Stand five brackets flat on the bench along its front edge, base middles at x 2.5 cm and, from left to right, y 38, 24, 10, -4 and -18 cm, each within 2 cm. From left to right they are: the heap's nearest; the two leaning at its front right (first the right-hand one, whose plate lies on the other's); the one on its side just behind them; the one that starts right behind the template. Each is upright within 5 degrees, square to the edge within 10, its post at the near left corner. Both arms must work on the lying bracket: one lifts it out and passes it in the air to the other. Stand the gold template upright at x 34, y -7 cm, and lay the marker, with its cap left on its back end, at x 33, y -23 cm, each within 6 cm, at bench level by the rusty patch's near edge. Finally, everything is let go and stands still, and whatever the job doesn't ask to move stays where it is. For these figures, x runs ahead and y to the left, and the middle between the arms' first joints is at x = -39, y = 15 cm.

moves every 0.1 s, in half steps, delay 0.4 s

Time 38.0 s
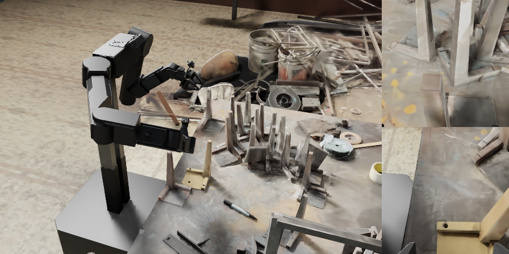C534 R498750588521560577596500473048e422694552 L511755722587541471468500405063e409780759

R514510491e520484510
R499512485493502505500
R497506492
R498504494
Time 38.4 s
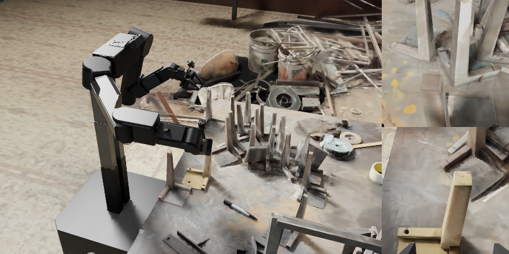C534 R513750586523557579596499473048e437697558 L511755722587541471468500405063e409780759

R498504494
R498504494
R498504494
R499504496
R497504497
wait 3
R507526525
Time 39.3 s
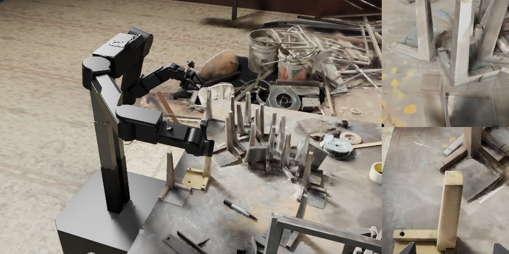C534 R514751585523558578596500472048e440695559 L511755722587541471468500405063e409780759

R514550550
R510574569499500504500
R510580588502496506500
R506568583502492506500e533526520
R509552573501494504500e530518519
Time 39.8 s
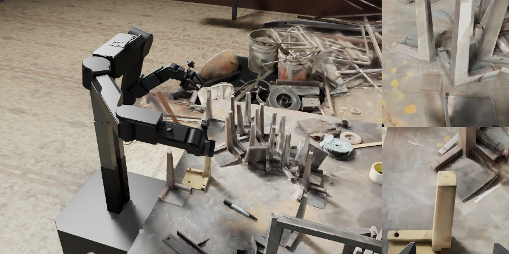C534 R516753586526558577595498469048e440696559 L511755722587541471468500405063e409780759

R503536550
R501520540
R497514527
R495508521
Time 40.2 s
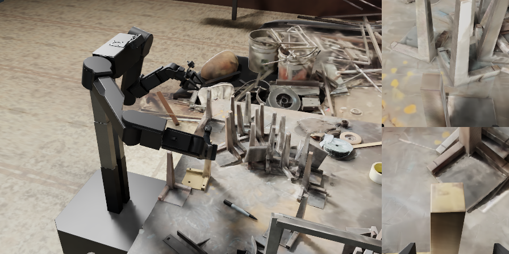C534 R519766598526559576595500468048e444702562 L511755722587541471468500405063e409780759

R498504518503498501460
R498504518503498501460
R495506517503496501468
R497506514503496501479
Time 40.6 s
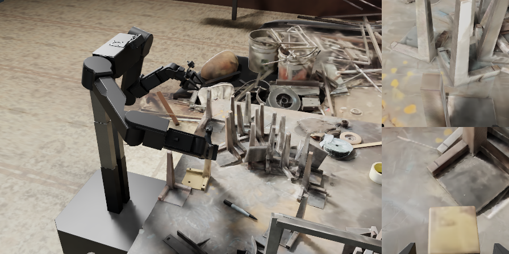C534 R520769602525560576595500469048e446704563 L511755722587541471468500405063e409780759

R497506514501498502479
R498506513500498500479
R498486518
R500466519
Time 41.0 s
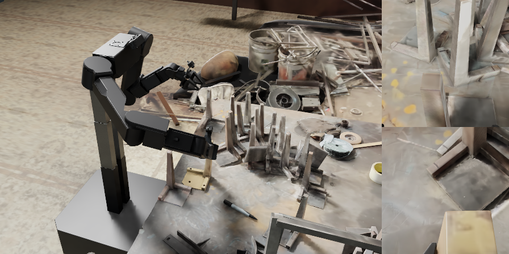C534 R520769602525559576595500469022e446704563 L511755722587541471468500405063e409780759

R505450520
R508438512
R515434501502500493490
R518436498501502491490
